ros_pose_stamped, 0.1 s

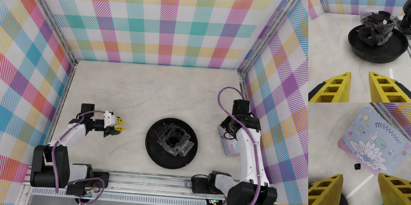R 241 -376 168, 26 -25 -93, -67 -74 1, 49. L 243 152 132, 16 -92 -35, -99 -17 1, 24. Camera -90 -10 1000, 48 1 -88, 5 -100 1
right_pose: {position: {x: 0.2412, y: -0.3762, z: 0.1677}, orientation: {x: 0.917, y: -0.354, z: 0.170, w: 0.071}}
right_gripper: {position: 0.0490}
left_pose: {position: {x: 0.2432, y: 0.1523, z: 0.1318}, orientation: {x: 0.630, y: -0.528, z: 0.433, w: 0.369}}
left_gripper: {position: 0.0237}

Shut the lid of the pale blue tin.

finished: true
